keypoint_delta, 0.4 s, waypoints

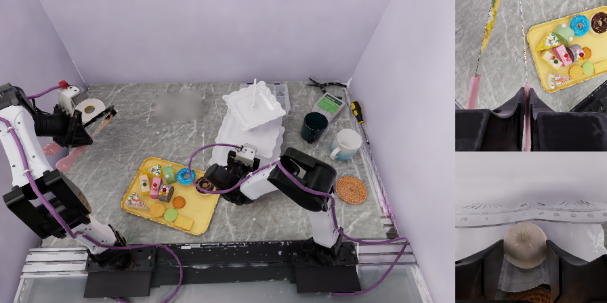R 82 897 516, 35 23 91, 94 -2 -35, 53. L -382 684 460, 50 72 48, 80 -17 -58, 5. Camera 941, 1 85 53, 100 -2 0

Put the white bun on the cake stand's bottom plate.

R497502501530504486455507516 L500500500496501503505499497
